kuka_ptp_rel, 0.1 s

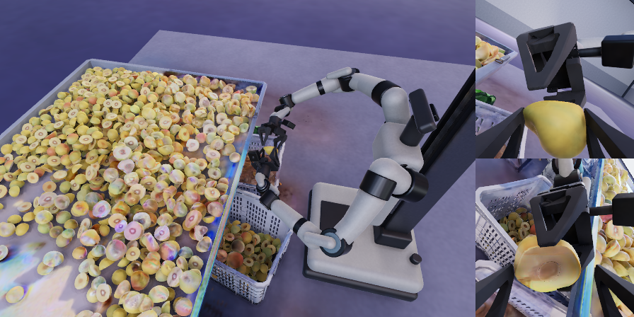R joints -60 54 -72 -77 21 -57 -42, 440 -107 499, 2 90 -43, 71 29 64, 76. L joints -26 33 -43 -96 65 10 -57, 440 -88 497, -5 -98 21, -86 15 48, 56. Camera 381 799 1399, 15 -66 -74, -97 -22 1

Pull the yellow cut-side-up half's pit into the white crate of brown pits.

R: PTP_REL {A1 -0.51, A2 0.22, A3 -0.82, A4 -0.21, A5 3.52, A6 2.03, A7 -2.77}
R: GRIP(76.4)
L: GRIP(53.7)
